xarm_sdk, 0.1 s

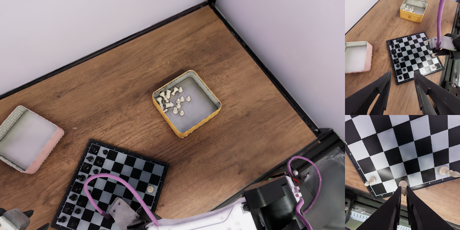R 132 97 51, 15 6 -99, 41 -91 1, 9. L 258 272 204, 27 -61 -75, -91 -42 1, 43. Camera 152 -9 750, 29 -19 -94, -52 -86 2
right.set_servo_cartesian([131.8, 96.5, 51.1, 179.5, -9.4, 24.4])
right.set_gripper_position(92)
left.set_servo_cartesian([258.1, 272.3, 203.7, 178.9, -41.7, -64.2])
left.set_gripper_position(431)

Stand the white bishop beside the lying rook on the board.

right.set_servo_cartesian([132.1, 98.2, 54.3, 179.8, -9.7, 24.5])
right.set_gripper_position(0)
left.set_servo_cartesian([258.1, 272.4, 203.5, 178.7, -41.7, -64.2])
